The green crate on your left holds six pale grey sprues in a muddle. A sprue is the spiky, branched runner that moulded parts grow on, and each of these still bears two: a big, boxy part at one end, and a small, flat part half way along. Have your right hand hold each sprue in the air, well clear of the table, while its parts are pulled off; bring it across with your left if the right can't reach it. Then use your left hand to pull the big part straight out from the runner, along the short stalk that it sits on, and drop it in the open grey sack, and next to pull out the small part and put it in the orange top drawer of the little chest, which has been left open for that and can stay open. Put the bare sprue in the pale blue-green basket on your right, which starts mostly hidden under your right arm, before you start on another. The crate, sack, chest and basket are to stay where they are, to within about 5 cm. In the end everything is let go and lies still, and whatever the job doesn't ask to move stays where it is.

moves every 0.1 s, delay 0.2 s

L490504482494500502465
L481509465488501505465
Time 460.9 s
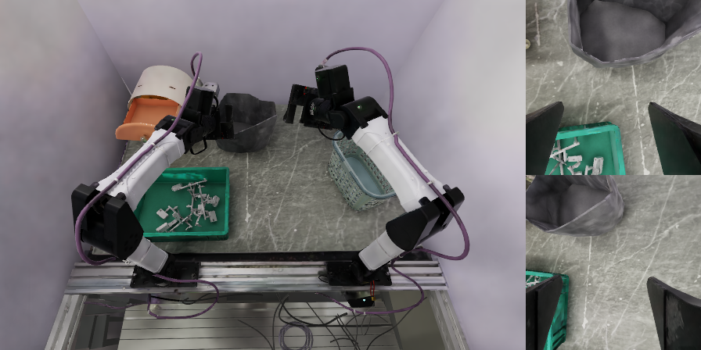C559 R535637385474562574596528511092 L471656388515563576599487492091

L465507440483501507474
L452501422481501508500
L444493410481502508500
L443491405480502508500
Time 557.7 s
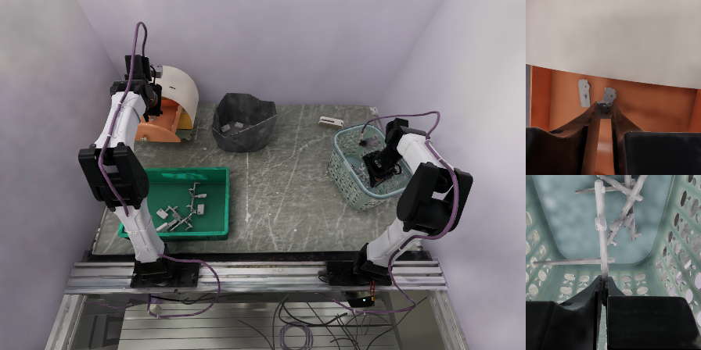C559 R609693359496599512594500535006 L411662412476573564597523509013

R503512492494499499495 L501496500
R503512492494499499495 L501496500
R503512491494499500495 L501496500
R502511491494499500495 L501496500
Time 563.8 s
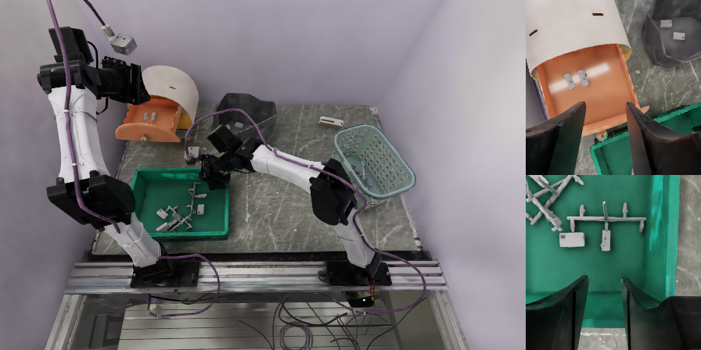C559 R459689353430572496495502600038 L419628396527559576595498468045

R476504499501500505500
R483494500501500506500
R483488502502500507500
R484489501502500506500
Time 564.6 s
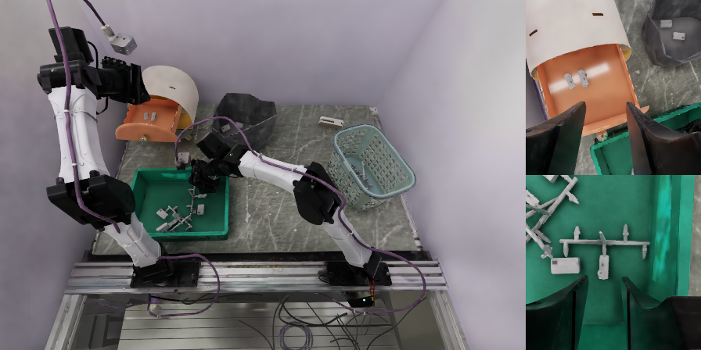C559 R452693353428569496495501600038 L419628396527559576595498468045

R500504498
R502506499
R503506499
R503506499
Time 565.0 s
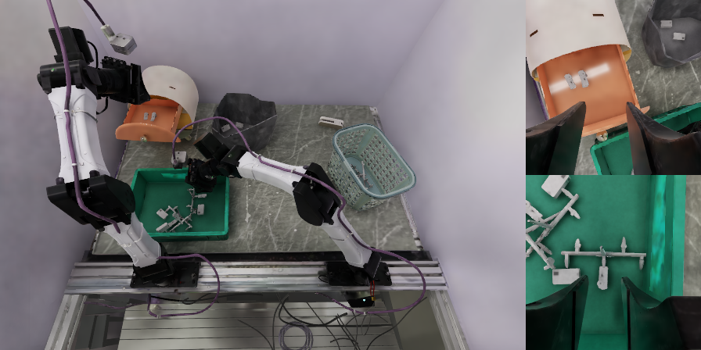C559 R450692353426567497495500600038 L419627396527559576595498468045

R503505499
R503504499
R503504499
R503503499
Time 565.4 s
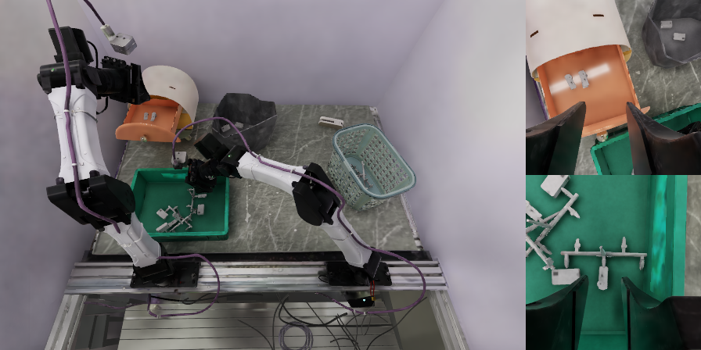C559 R450693353427568496495500600038 L419627396527559576595498468045

R503503499
R502501499
hold
hold
hold
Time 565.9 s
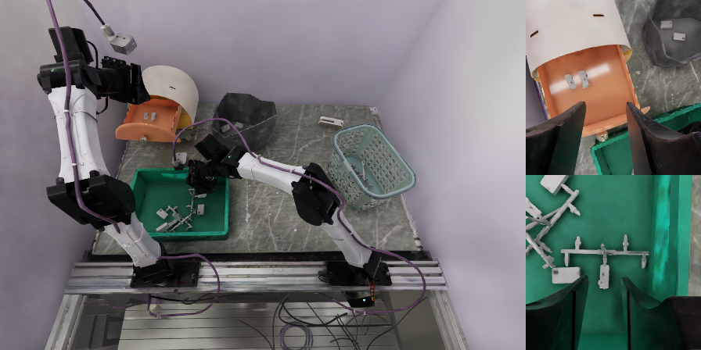C559 R451694353427568496495501600038 L419627396527559576595498468045

R496499507502514502508
R490498514504529504508
R487503504504529502507
R480494493505523503500
R473484495506514507500
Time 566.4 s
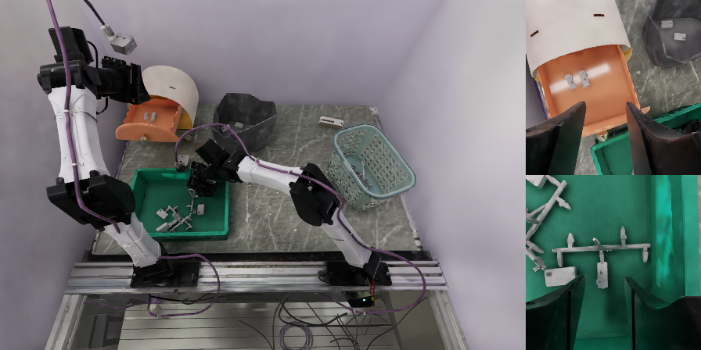C559 R452700353430571503507502600045 L419627396527559576595498468045

R472485502505509507500
R477491511504507506500
R478497515504505505500
R484503514503505503500
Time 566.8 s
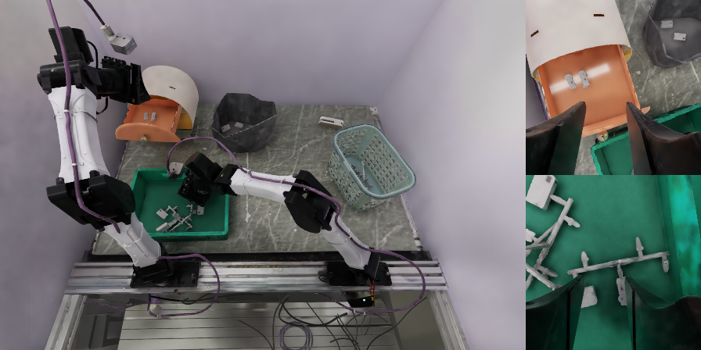C559 R446701348430570512517500599045 L419627396527559576595498468045

R488505511503504502500
R490498510503503502500
R490491510503503503500
R492491510503503503500
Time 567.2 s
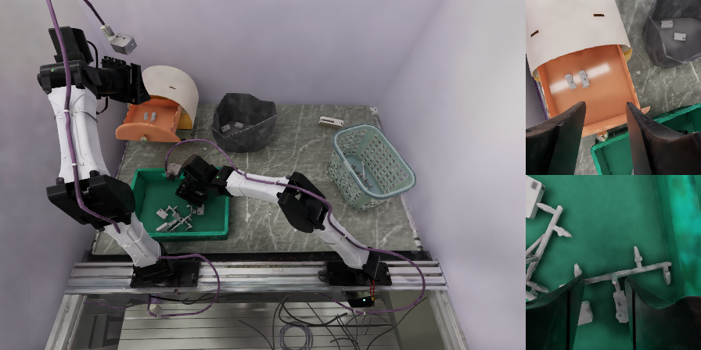C559 R443706349431571514520500598045 L419627396527559576595498468045

R494490509503503503500
R494490509503503503500
R494490509503503503500
R494490509503502503500
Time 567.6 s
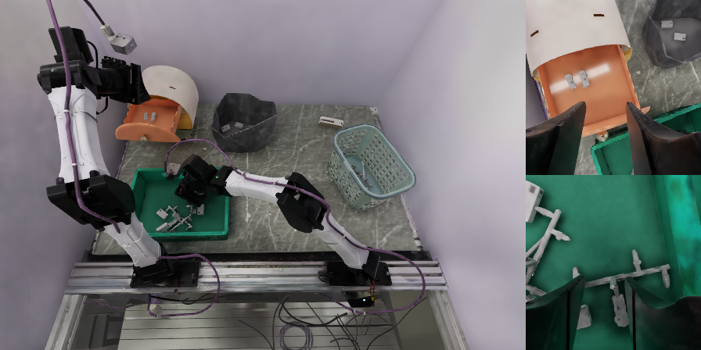C559 R443706350430571514520500598045 L419627396527559576595498468045

R494491506503501503500
R496494504
R498498501
hold
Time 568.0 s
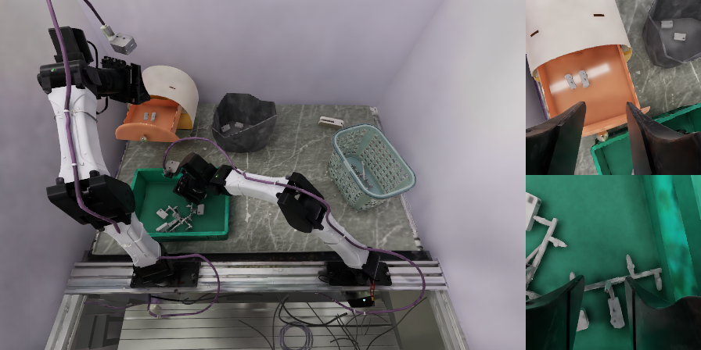C559 R441704352429569517522498598045 L419627396527559576595498468045

hold
hold
hold
R501501499499500499460 L500500500500500500506
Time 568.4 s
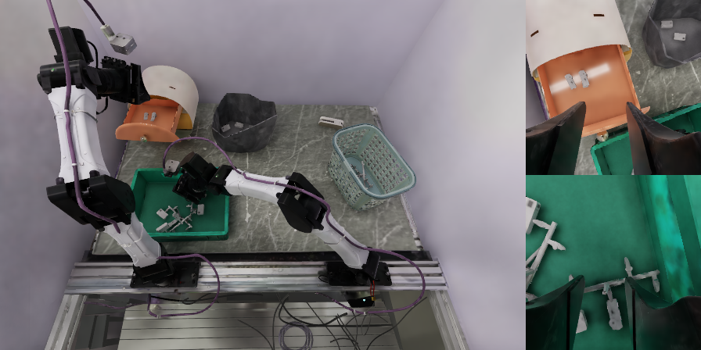C559 R441703352429568518522498598045 L419627396527559576595498468045

R501501499499500499460 L500500500500500500506
R501501499500500500466
R501501499499500499495
R501502499
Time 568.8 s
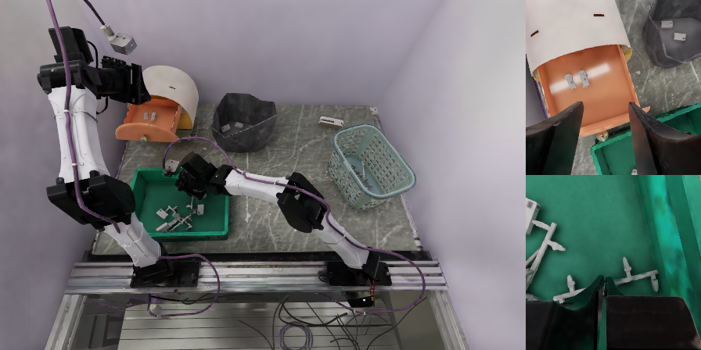C559 R441703352429568518522497598005 L419627396527559576595498468050

R501502500
R501496499
R501491499
R502484499
R502478499
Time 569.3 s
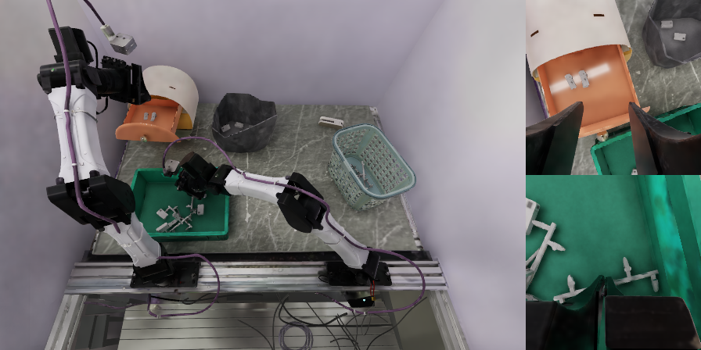C559 R441703352429568518522498598005 L419627396527559576595498468050

R503473498499500499496
R503466498
R502460498499502501496
R502458497499504502496
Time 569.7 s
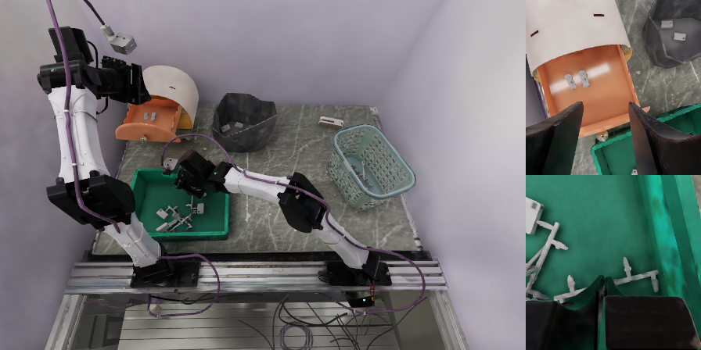C559 R441699352430570517522498598005 L419627396527559576595498468050

R504448498498512506496
R504435501498519512496
R512419502497531519496
R520408502496540525496
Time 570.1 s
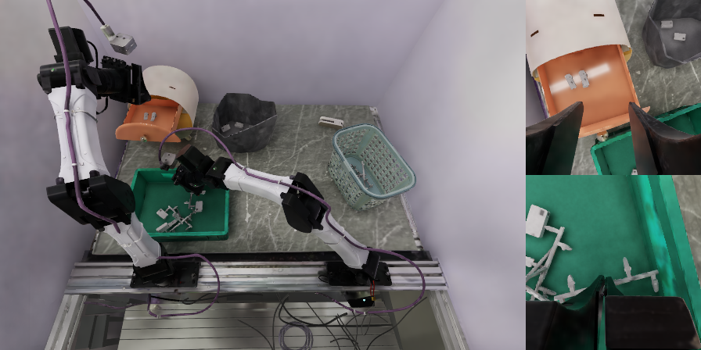C559 R442694353431570520529501596004 L419627396527559576595498468050

R533411505495546528496
R541419511495550530496
R555434522493552529496
R564446530492553528496
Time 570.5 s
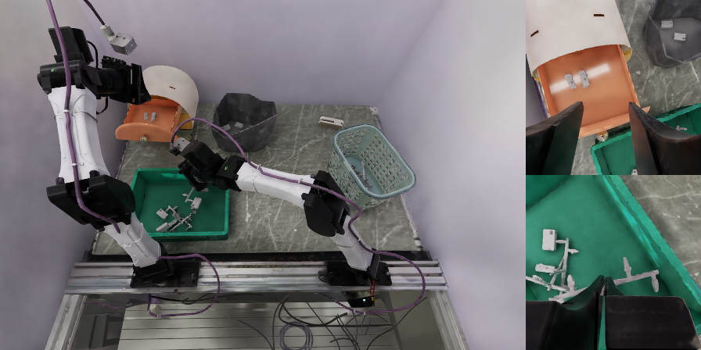C559 R451675352433560543561513578004 L419627396527559576595498468050

R574454539492554527496 L504501498499500498500
R582457546492555526496 L508502496498500496500
R588456551492556526496 L523503491494501490500
R590456549493555525496 L537505485492502486500
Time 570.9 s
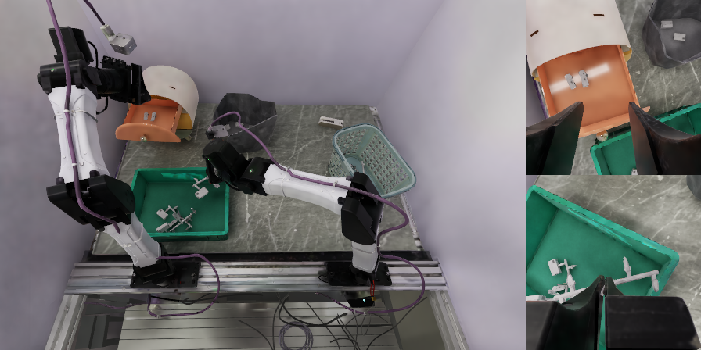C559 R470664359448553567585534540004 L419627396527559576595497468050

R590458544492553523496 L561506478488505479500
R589463539492551522496 L581507472486508474500
R579468534493544518496 L592504468485510471500
R568466531496538516496 L596502466484510469500
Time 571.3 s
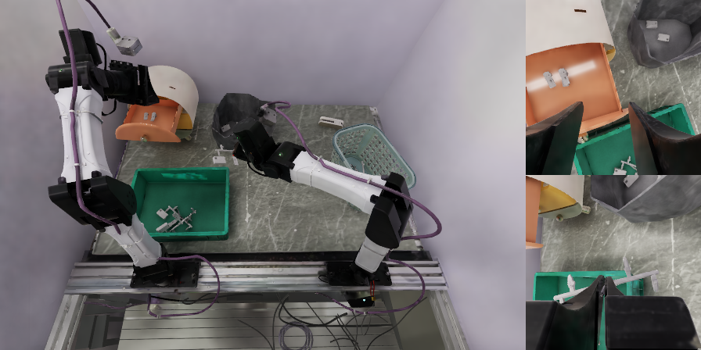C559 R491653373471549582585553498004 L427630394533561572594486469050

R550468521499527512496 L596500467485510469500
R537474513501519508496 L595499470485510469500
R525486504501511503496 L589501470486510471500
R518492499501507501496 L584501471487510473500
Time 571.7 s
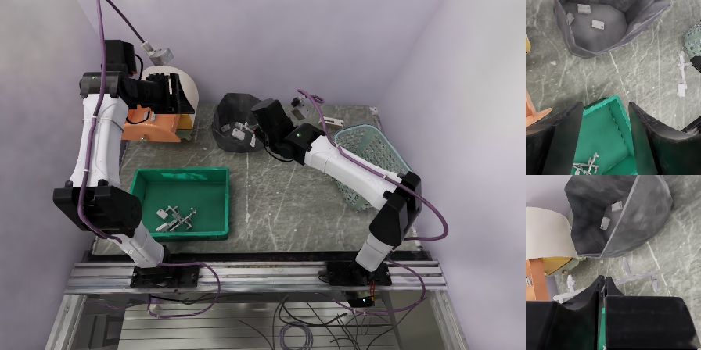C559 R509646385493551585568565466004 L459633384557560556582454466050

R515491498501505500496 L568504472488509479500
R514490498502504500496 L556504474490509484500
R514490498502504499496 L534498483495506489500
R514489498502504499496 L519495489498504492500
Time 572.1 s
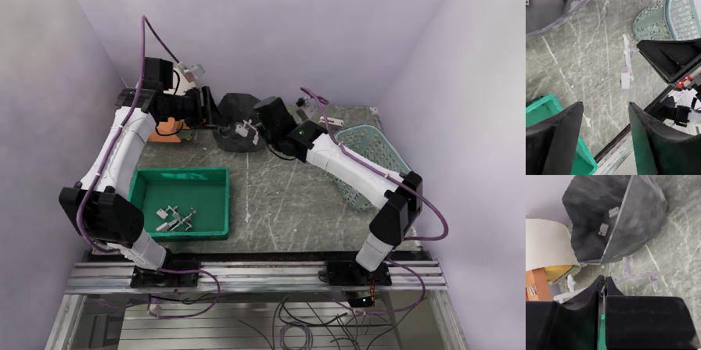C559 R510647385495553585567565464004 L479637376571555544569435468050

R513489498502504499496 L508492494500503495500
R513489499502504499496 L505492494501503496500
R512489499502503500496 L505494493501503497500
R509489499502502501496 L504494494501503497500
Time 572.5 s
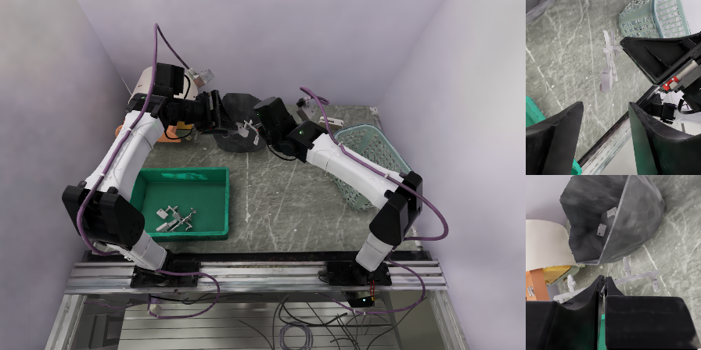C559 R510647384496553585567564463004 L485638375575552541565431469050

R506492499 L504495494501503498500
R502499499 L503497495501503498500
R499505500 L502500497
R498508500 L501502498
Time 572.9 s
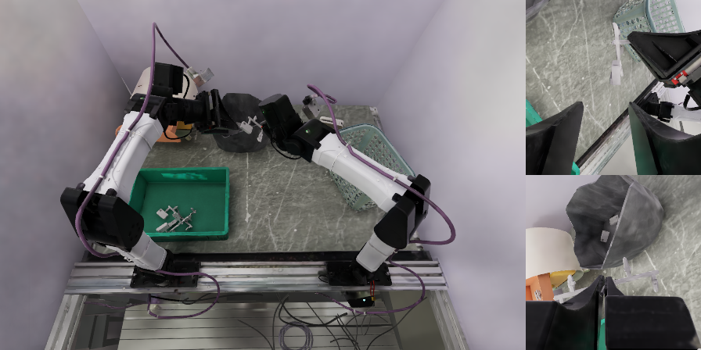C559 R513643384498550586565566463004 L485636374577550540563429467050

R498508500
R498508500
R498507500
R498508500
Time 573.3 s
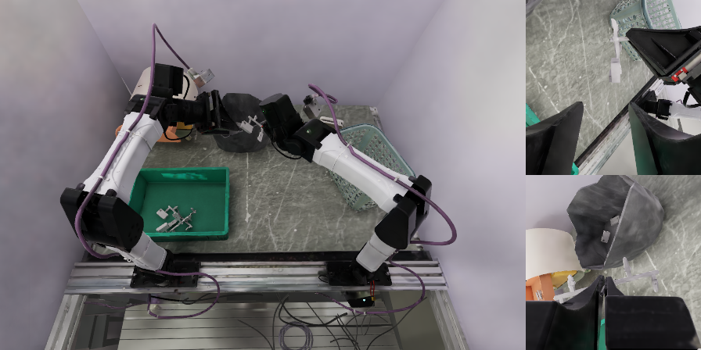C559 R514642384498550586565566463004 L486636373578549539562429467050

R498508500
R498507500
R498506500
R498505501
R498505501
R498504500
R498502500
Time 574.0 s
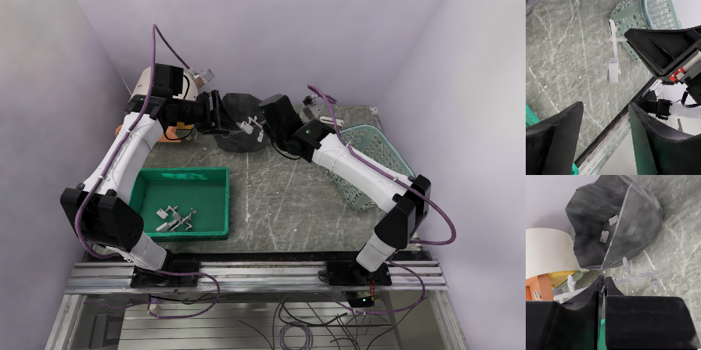C559 R514643384498551586565566463004 L486636373578549539562429467050

hold
hold
hold
L505497504501499500500
L509493508502499500500
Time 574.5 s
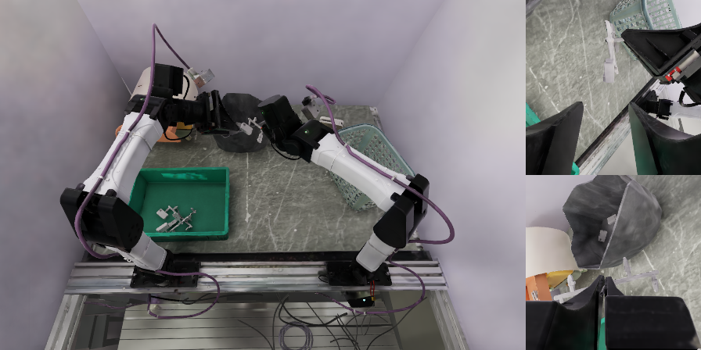C559 R513644384498551586566565462004 L486636373578549539562429466050

L516496511
L519501514
L519506517
L518511519499497500500
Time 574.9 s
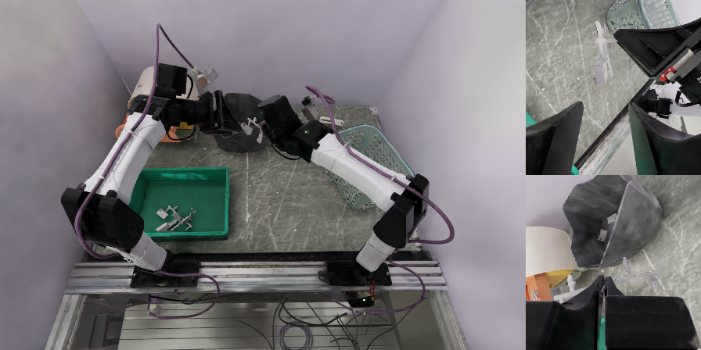C559 R513644384498551586566565462004 L489635372579548538561430463050

L514514518497497501500
L511516516496497501500
L506513513496496501500
L503508512497496501500
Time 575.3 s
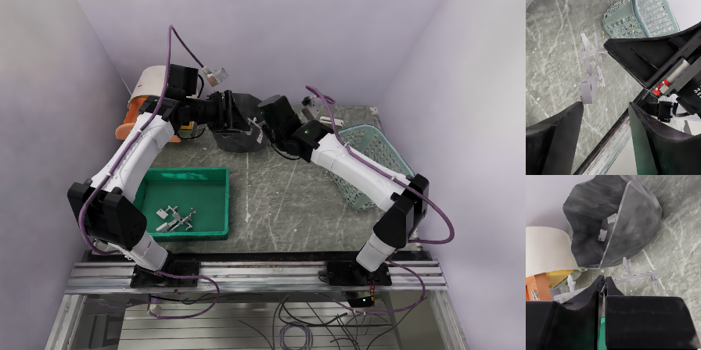C559 R513644384498551586566565462004 L494637374580547537560430461050

L501506511497496501500
L500507510497496501500
L500507510497496501500
L501507510497496501500
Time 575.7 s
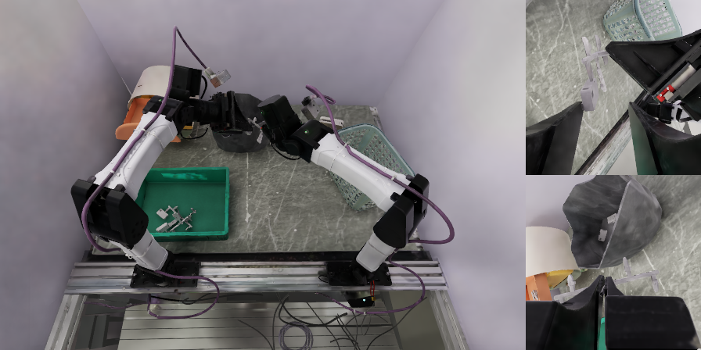C559 R513644384498551586566565462004 L495638375580548537560430461050

L501506509497497500500
L501503506
L500497503
L500494501
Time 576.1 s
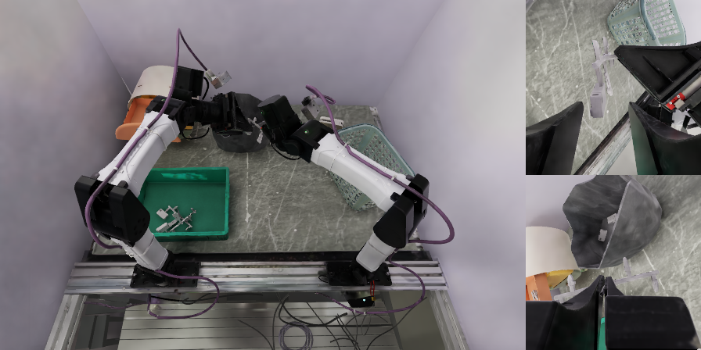C559 R513644384498551586566565462004 L496641377578550537562429466050

L500494501
L500496500
L499498499
L499498499
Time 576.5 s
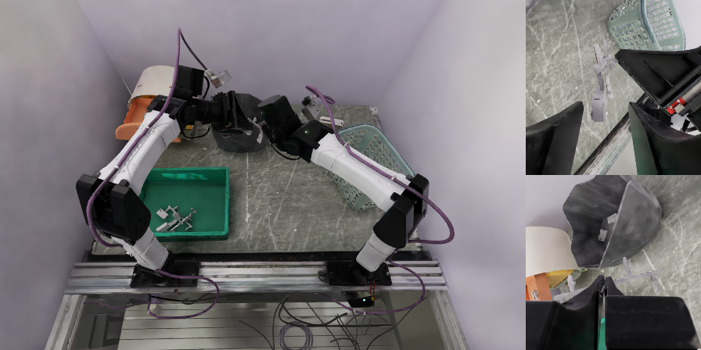C559 R513644384498551586566565462004 L496640377578549538562429465050

L499499499
L499499499
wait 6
L500499498500500500460
L500499498500500500460
L500499498500500500461
L502498497500502499488
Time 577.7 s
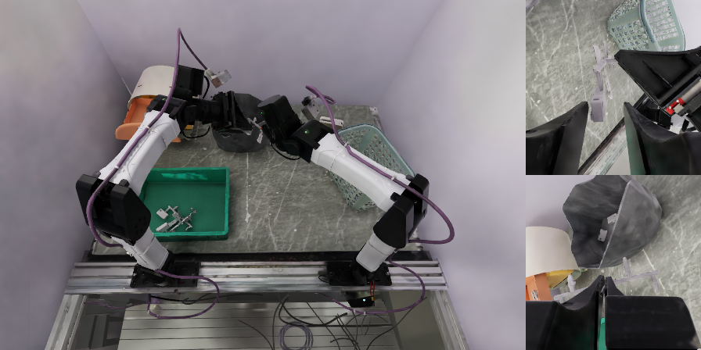C559 R513644384498551586565566462004 L495640378578549539562430466026

L503498496500502499490
L503498496500502499490
L503498497500502499490
L502498494
L501498493
L500499488
L499500484
L497500480
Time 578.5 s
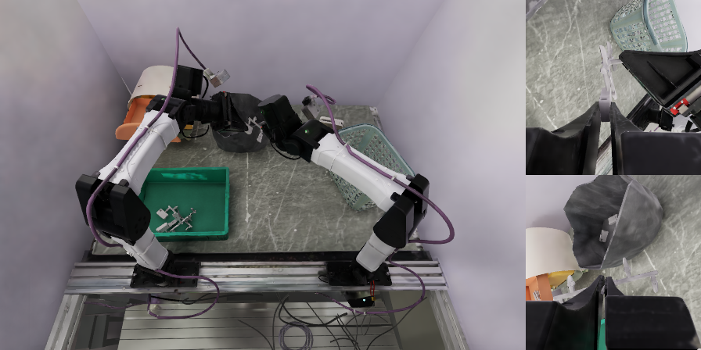C559 R513644384498551586565566462004 L495640378577550539563430466011

R502500501 L497500477
R503498503502502499496 L497501475
R504496504503503500496 L497501474
R501488510507504507496 L495501479500503502490
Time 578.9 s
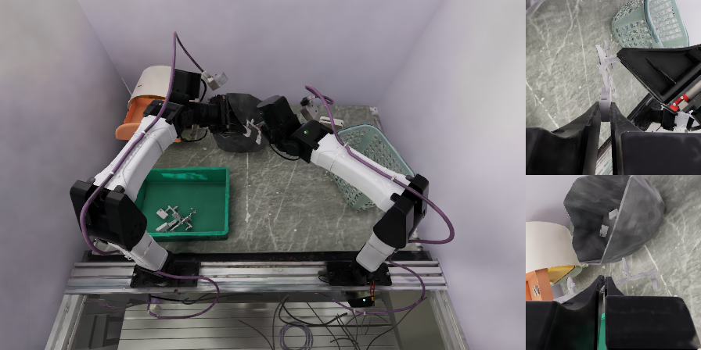C559 R511645383495552585566566463004 L494640375577549541563431465011

R498479516512506514496 L494501485502503504490
R497470517519508527496 L491507506507502510490
R496464512524508537496 L487519529509499516490
R502458504529509548496 L485530557511497522490
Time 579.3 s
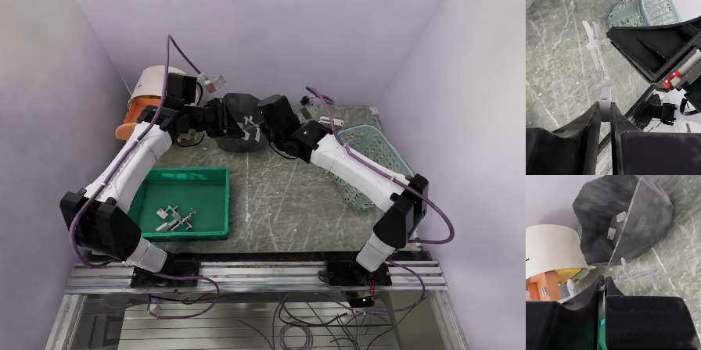C559 R510643386494548588562571466004 L493638370578548541562432461011

R508446500535510556496 L482539578513494527490
R513443496538511562496 L479548590513493530490
R513446491539509563496 L476551595515491531490
R510461490535507558496 L474551594516491532490
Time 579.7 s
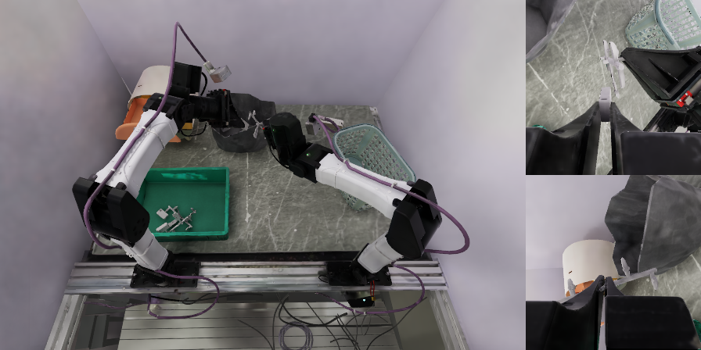C559 R512643387491526596532592478005 L492640384572552547570446452011

R508475488531506553496 L473552592517491532490
R502494490523504541496 L474556584515492530490
R498508492516502530496 L476560576514492528490
R498502492511500520496 L480563557509494524490
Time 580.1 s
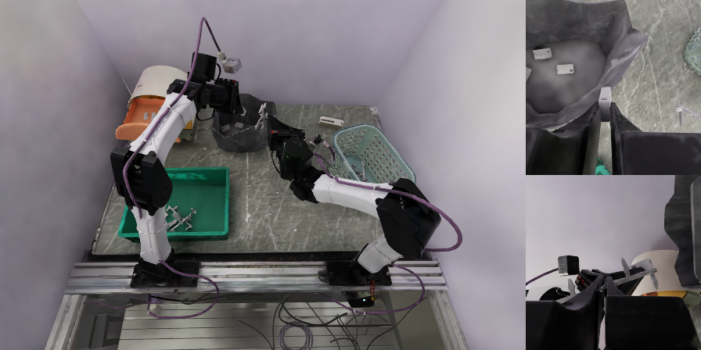C559 R515640387495495600487599505004 L490652410556559558581472449011

R498496492508499514496 L483561542505495520490
R499492491505498509496 L487542527503495515490
R498495492503497506496 L490524519504496510490
R496500493501497503496 L491510515504496507490
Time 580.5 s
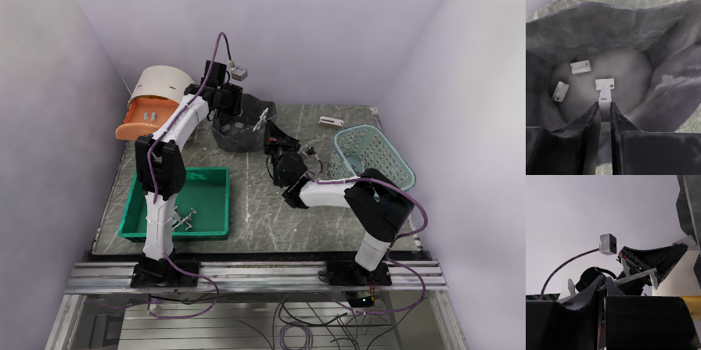C559 R515642387501484599470594515004 L486672424543566562586491450011

R495502493500496502496 L491505514504496505490
R495503493500496501496 L491506512503496505490
R495503493500496501496 L491508511502496505490
R495503494500497501496 L492510509501497505490
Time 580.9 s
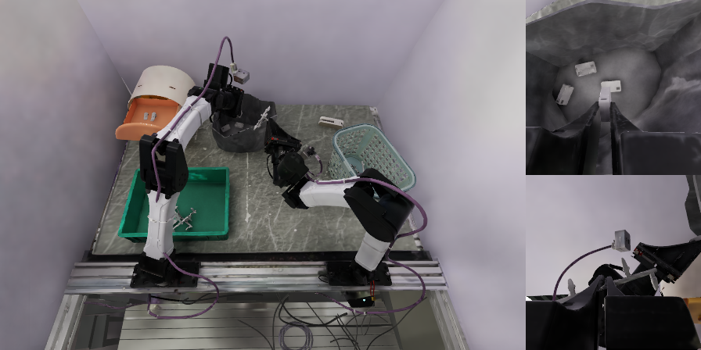C559 R515641387502483599468593516004 L486672425541566563586494450011

R496501495500497501496 L494512506500497504490
R497499497 L496510502
R498499499 L497504500
R499498499
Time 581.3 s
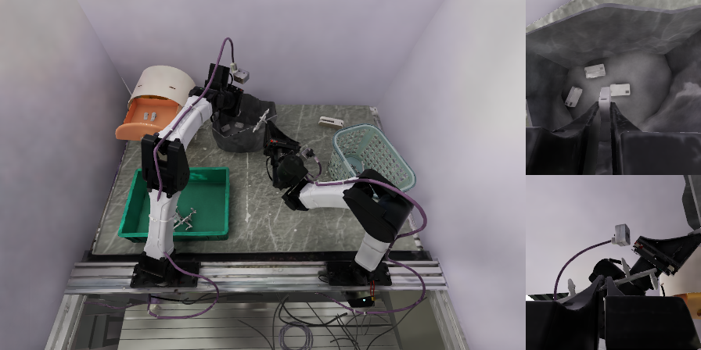C559 R514643386500484599467593515004 L484674428537566565588499452011

R499497500 L500501498
R500498500 L500501498
R501498500 L501501498
R501498500 L500502498
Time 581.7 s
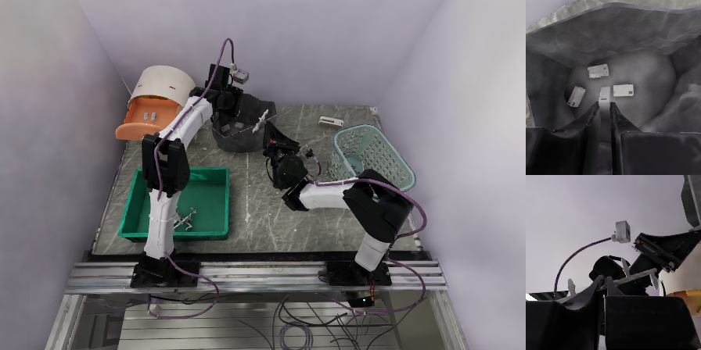C559 R513643385499484599467593515004 L484674428535566566588500453011

R501498500 L500502498
R501498500 L500502498
R501498500 L501500498
R501498500 L501499499
R501498500 L501498499
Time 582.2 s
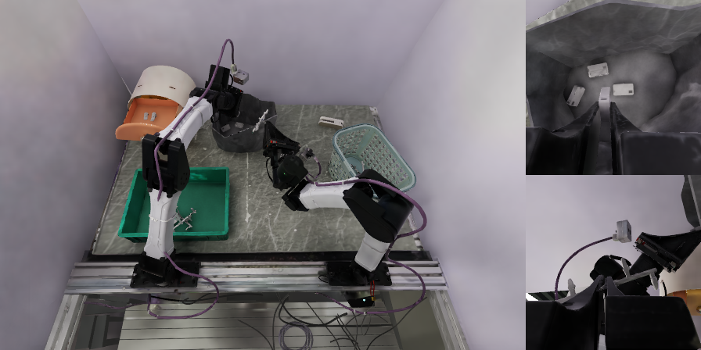C559 R513643385499484599467593515004 L484675428535567566588500453011

R501498500 L501498499
R501498500 L501498499500501499538
R501498500 L501498499500501499538
R501498500 L501499499500501499533
R501498500
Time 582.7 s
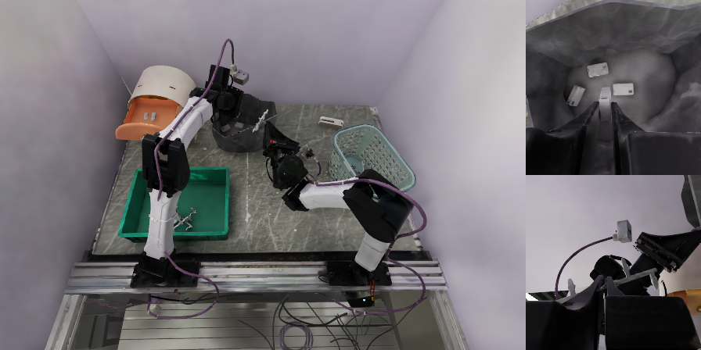C559 R513643385499484599467593515004 L484675428535567566588500453030

hold
L500497500
L500497500
L503489492497502495500
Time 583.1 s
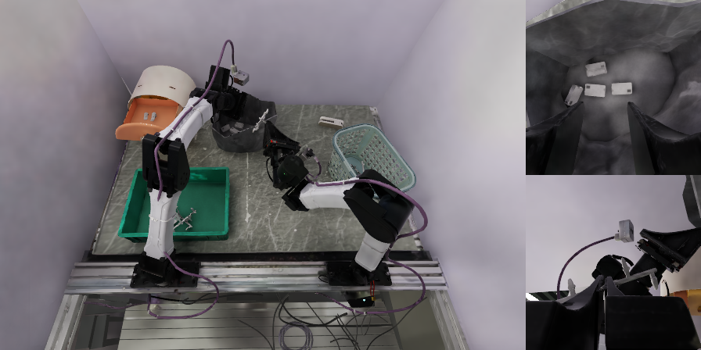C559 R514642385499484599466593515004 L484675427536567565588499452048

L506481483494503491500
L511461471490507479500
L516441460487509469500
L513420450485510457500
